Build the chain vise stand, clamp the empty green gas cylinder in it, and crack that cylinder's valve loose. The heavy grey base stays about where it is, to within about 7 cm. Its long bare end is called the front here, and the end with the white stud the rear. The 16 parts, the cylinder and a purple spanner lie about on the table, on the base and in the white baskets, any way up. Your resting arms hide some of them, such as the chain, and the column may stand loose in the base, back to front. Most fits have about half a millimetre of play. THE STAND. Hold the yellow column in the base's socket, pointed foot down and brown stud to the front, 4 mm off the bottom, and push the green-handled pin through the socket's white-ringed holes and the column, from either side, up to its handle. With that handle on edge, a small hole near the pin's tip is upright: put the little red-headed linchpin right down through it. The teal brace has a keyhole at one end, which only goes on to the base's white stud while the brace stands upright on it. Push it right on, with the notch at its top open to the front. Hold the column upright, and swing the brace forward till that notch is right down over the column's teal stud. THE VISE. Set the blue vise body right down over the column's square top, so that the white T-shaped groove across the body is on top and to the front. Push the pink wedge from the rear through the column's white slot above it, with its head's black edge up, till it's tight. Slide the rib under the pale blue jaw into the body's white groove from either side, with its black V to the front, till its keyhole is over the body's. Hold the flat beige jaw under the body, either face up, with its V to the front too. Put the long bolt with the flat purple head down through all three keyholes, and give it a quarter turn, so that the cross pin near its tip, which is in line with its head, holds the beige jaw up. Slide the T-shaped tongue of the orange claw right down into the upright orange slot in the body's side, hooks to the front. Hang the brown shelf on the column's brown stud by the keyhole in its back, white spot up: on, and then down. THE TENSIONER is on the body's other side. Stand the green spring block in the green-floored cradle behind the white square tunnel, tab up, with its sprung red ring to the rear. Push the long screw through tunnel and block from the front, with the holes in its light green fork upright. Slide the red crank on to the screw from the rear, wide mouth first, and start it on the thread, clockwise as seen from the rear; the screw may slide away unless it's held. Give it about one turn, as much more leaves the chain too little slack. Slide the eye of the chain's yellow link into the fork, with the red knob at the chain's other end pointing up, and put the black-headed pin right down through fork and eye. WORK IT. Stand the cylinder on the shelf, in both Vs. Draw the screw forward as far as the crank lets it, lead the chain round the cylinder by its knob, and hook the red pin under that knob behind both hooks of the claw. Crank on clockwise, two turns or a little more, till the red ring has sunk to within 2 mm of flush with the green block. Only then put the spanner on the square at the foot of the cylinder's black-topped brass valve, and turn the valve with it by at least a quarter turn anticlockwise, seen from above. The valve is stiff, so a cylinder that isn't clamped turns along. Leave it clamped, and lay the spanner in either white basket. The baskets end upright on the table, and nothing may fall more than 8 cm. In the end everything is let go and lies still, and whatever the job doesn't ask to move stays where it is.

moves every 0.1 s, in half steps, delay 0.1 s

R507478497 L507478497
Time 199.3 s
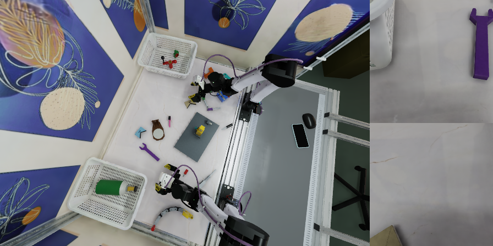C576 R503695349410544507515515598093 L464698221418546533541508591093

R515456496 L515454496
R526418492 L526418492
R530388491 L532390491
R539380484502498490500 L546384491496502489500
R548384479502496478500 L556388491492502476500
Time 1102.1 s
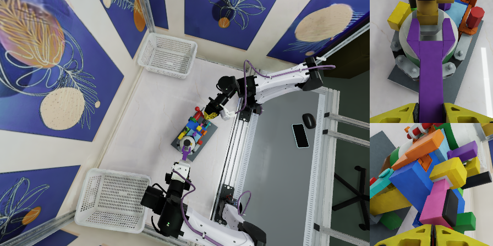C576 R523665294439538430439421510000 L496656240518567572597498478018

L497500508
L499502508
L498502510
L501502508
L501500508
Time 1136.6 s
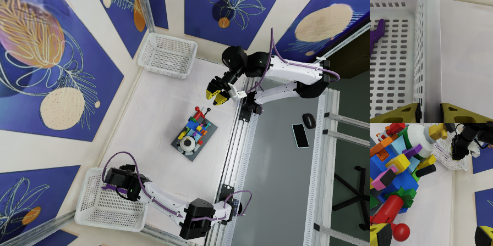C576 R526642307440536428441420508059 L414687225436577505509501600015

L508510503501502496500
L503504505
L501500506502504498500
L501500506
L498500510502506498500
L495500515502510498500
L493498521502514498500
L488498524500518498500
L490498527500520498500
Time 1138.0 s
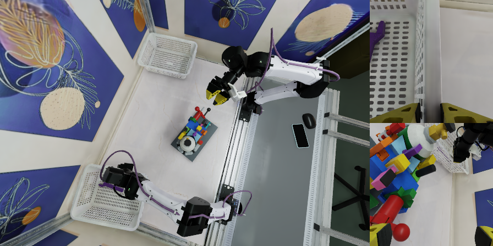C576 R526642307440536428441420508059 L411686227435576508516503599015

L502500527503522494500
L506500523503520492500
L509500520505516493500
L509500518505514493500
L509500520505514493500
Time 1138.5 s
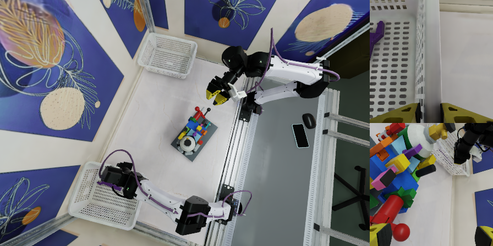C576 R526642307440536428441420508059 L409686229435576511520503598015

L509500520505514493500
L509500520505514495500
L509500520507512495500
L507500517507510497500
L506500515507508497500
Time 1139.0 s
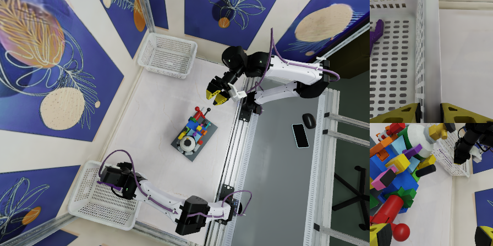C576 R526642307440536428441420508059 L410686229437577512523503597015

L504500513507506497500
L504500513504504499500
L502500511
L501500508
L499500506
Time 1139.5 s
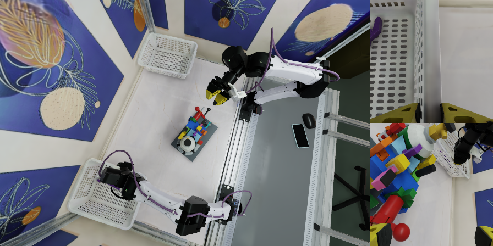C576 R526642307440536428441420508059 L410686230439577515526502596015

L499500504
L499500504
L499500504
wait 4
L500500502502498500538
L499500504502498500538
L495498493497496504522
L488492472491492505500
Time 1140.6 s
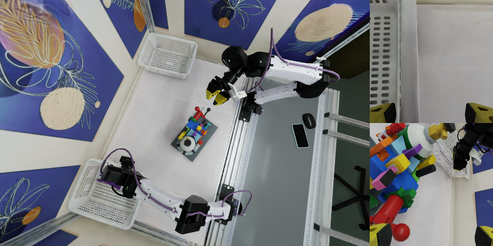C576 R526642307440536428441420508059 L412687235441578522530496595052

L485492465491490507500
L487492469491492507500
L497470471491492505500
L505448468491492503500
L528430462491494503500
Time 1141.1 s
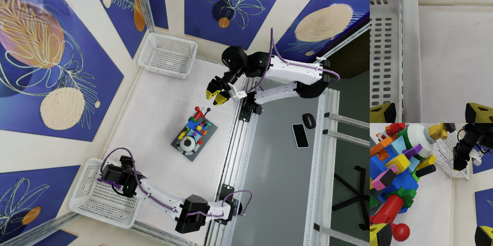C576 R526642307440536428441420508059 L412687235441578521529497596052

L550412453493496503500
L580398442493496503500
L600388433495496503500
L600394435495496503500
L593412440493498503500
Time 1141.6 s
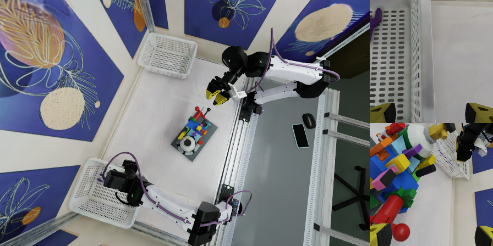C576 R526642307440536428441420508059 L422676229440577519528497596052

L586436447494500499500
L581454448492500497500
L575460451493500495500
L568460458492500497500
L561462463492502497500
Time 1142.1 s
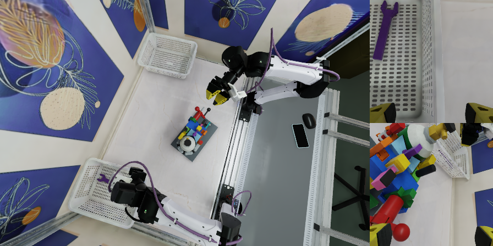C576 R526642307440536428441420508059 L434665222438576519526498596052

L553472470494502497500
L547476471494502497500
L545480473494502497500
L543478475494502497500
L543476475494502497500
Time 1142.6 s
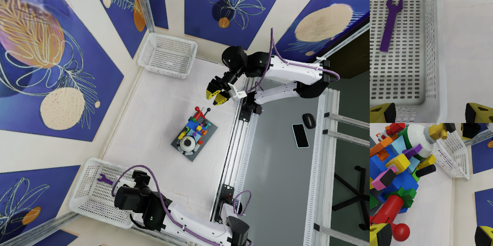C576 R526642307440536428441420508059 L439662220438577518526498597052

L542476477494502497500
L543478475494502497500
L542480477494502497500
L536484478494502497500
L532486481
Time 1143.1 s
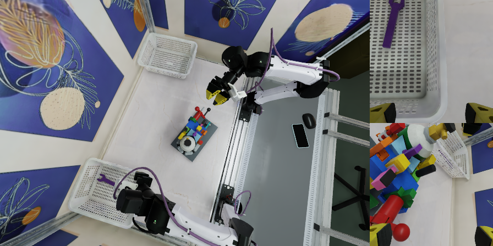C576 R526642307440536428441420508059 L441660218438577518526498597052

L529488482
L527488482
L527488482
L527488482
L523488483
L516492490
